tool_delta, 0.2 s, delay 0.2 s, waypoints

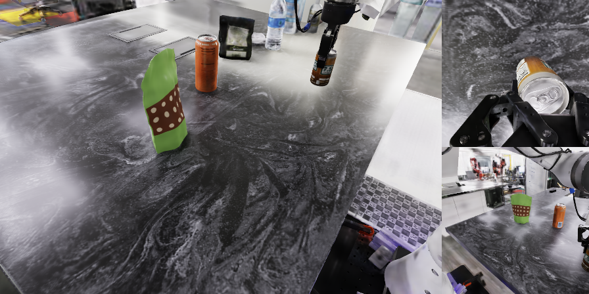R 327 332 809, 2 100 -2, -46 -1 -89, 58. Camera 425, 3 65 76, 100 -5 0

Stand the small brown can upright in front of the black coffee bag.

R493485515500497500460
